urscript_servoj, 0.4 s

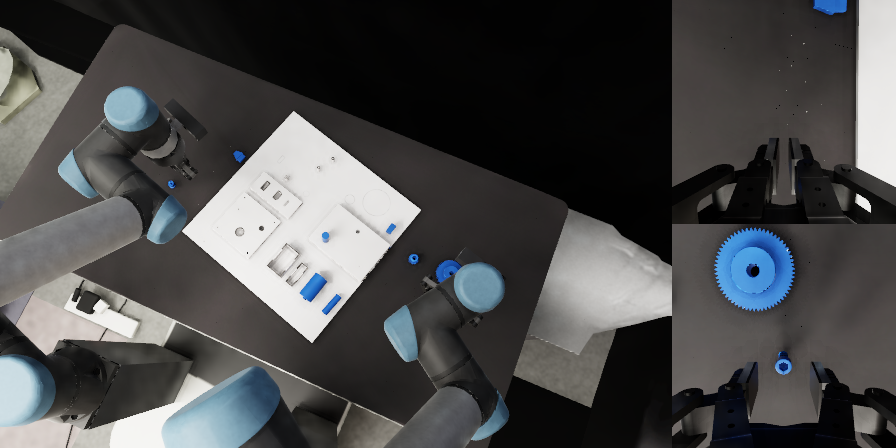R joints -215 -79 126 -137 -90 -18, 445 -401 58, 0 -1 -100, -29 -96 1, 36. L joints -198 -76 121 -136 -92 3, 502 224 69, 1 -3 -100, -36 -93 3, 9. Camera 269 -231 1130, 22 9 -97, 39 -92 0
servoj([-3.7524, -1.3701, 2.1954, -2.3943, -1.5770, -0.3160]) # right
rq_move(147) # right
servoj([-3.4504, -1.3286, 2.1063, -2.3689, -1.5982, 0.0568]) # left
rq_move(229) # left

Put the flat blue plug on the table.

rq_move(146) # right
servoj([-3.3781, -1.2674, 2.0923, -2.5047, -1.7754, 0.4615]) # left
rq_move(137) # left
